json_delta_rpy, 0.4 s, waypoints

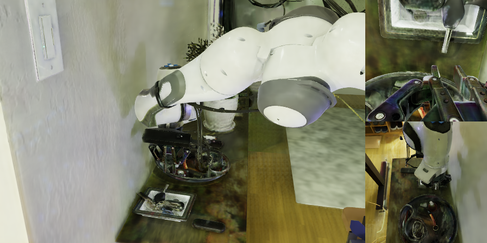R 622 -443 86, 4 -9 -100, 100 0 4, 25. Camera 405 508 622, 17 -92 -36, -98 -18 0

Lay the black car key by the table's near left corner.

{"arm": {"position": {"x": 8.6, "y": 32.2, "z": -4.5}, "rotation": {"roll": 5.3, "pitch": -0.9, "yaw": -5.0}, "grip": 0.30}}
